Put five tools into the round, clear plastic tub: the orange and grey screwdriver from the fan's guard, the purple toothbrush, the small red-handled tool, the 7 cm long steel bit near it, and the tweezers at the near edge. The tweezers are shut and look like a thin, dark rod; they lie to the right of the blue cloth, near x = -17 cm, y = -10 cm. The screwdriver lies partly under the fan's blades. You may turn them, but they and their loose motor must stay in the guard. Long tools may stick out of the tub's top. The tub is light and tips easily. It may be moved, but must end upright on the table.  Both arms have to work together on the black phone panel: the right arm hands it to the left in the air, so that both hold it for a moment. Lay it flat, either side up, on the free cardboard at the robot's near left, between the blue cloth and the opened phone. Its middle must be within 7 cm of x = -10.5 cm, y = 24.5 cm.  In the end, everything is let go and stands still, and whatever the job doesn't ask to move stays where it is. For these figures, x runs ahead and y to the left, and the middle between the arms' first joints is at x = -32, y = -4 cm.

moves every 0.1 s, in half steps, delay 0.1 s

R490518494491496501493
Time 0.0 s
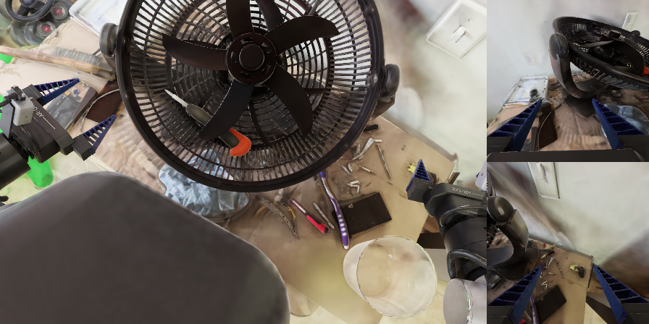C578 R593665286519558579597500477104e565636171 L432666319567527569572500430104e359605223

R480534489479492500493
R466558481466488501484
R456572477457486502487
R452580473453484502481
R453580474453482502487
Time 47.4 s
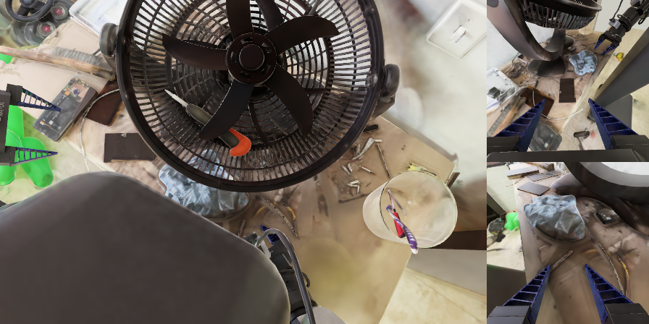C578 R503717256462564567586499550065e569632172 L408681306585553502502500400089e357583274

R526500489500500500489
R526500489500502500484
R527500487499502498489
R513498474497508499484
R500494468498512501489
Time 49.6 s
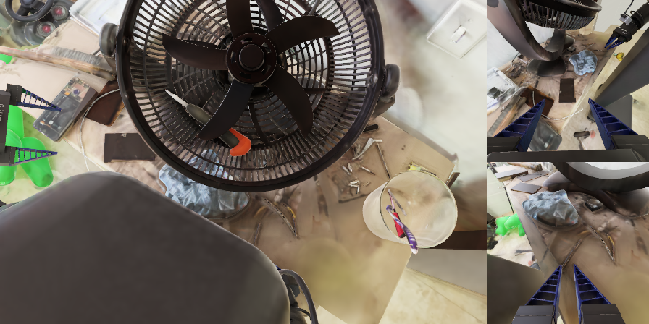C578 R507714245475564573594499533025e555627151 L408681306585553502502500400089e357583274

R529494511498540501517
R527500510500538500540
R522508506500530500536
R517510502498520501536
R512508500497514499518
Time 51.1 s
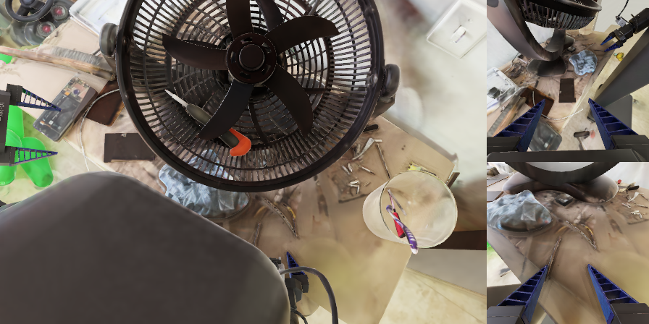C578 R515717247496564576600500505075e540630145 L408681306585553502502500400089e357583274

R502500496500494500479
R499500498500494500486
R495498496500494500478
R490494490500494500485
R486492487500498500477
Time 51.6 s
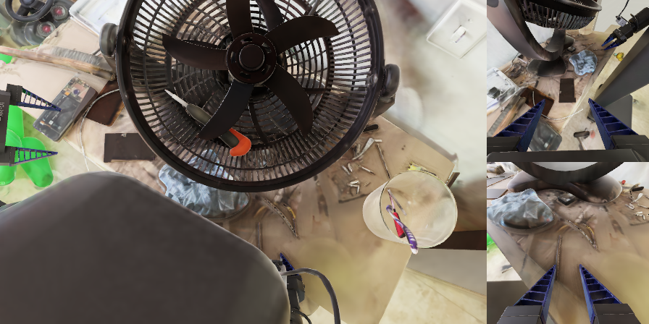C578 R514717245493564576600500509041e542629145 L408681306585553502502500400089e357583274

R484492488500500500484
R486492492500500500491
R489492493
R488494491
R488494491
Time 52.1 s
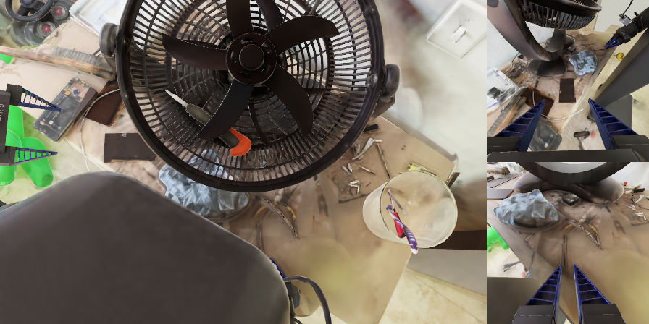C578 R512715243493564576600500509026e540627143 L408681306585553502502500400089e357583274

R489494493
R493496495
R495498499
hold
hold
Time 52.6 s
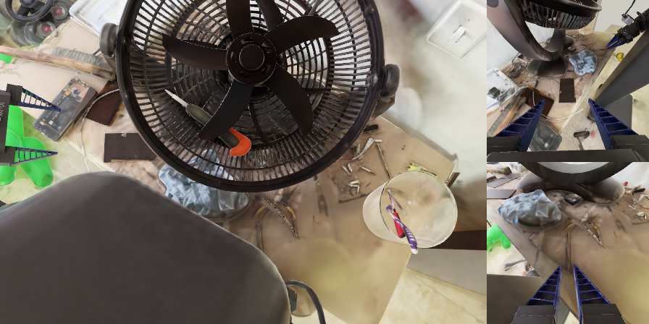C578 R510715242493565576600500509026e539627142 L408681306585553502502500400089e357583274

hold
R499504503500502500495
R500508507500504500495
R501512506
R503508505
R501508502
R500510500
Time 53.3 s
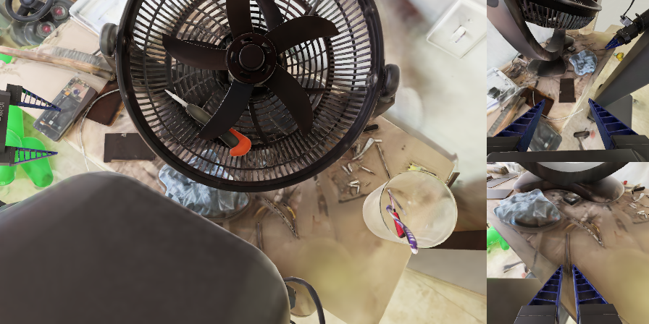C578 R510716243494564576600500508021e537628142 L408681306585553502502500400089e357583274

R500510500
R503510501
R504508502
R500500500
R500500500
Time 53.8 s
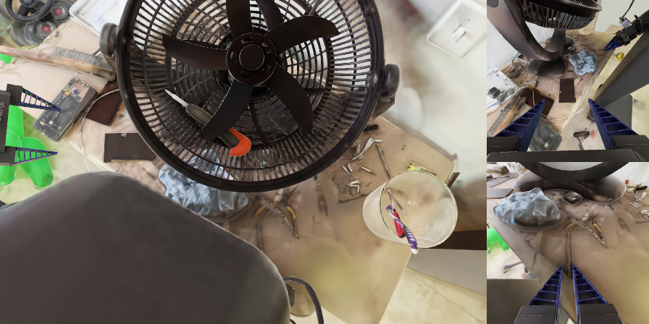C578 R510718243494564577600500508021e537629143 L408681306585553502502500400089e357583274

hold
hold
R502500499500498500479
R502500499500498500479
R500500500500500500491
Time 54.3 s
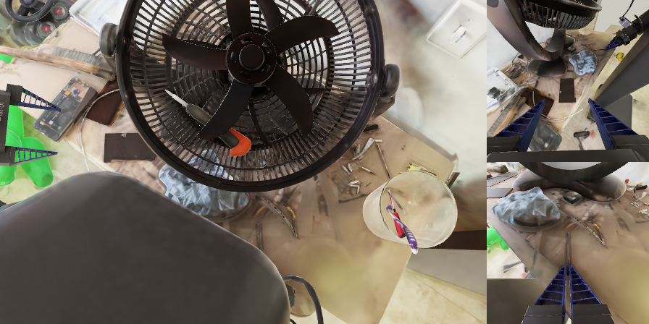C578 R510717243494564576600500508004e537629142 L408681306585553502502500400089e357583274

hold
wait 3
R500480493
R502460487
R539448507495490499496
R576446527489480497496
